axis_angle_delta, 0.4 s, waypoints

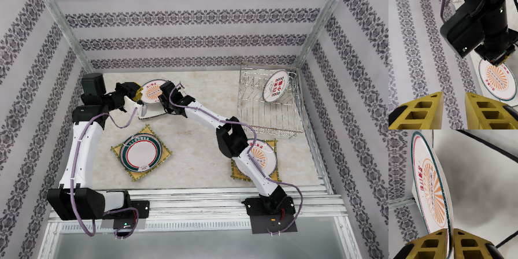R 505 159 93, 63 47 -63, -48 -40 -78, 3. L 366 207 327, 69 -58 -43, -34 27 -90, 19. Camera -160 5 952, 49 0 -87, -2 -100 -1

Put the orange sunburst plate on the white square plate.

right position: -0.5 0.7 -0.4; rotation: 0.83 0.50 0.26 1.3; gripper: 0.0
left position: 0.0 0.0 0.0; gripper: 1.9
